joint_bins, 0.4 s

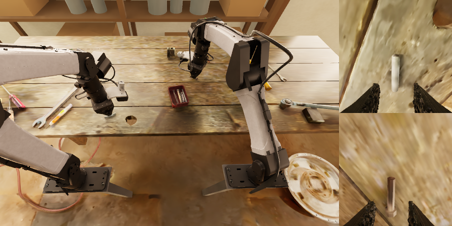R joints 18 148 139 -77 0 -41, 485 -151 29, 5 2 -100, 85 -53 3, 34. L joints -14 93 57 -54 0 50, 259 246 44, 0 0 -100, -90 -43 0, 35. Camera -83 1 556, 54 -2 -84, -2 -100 1

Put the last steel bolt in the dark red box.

128 127 127 129 128 127 94 128 128 128 128 128 128 94
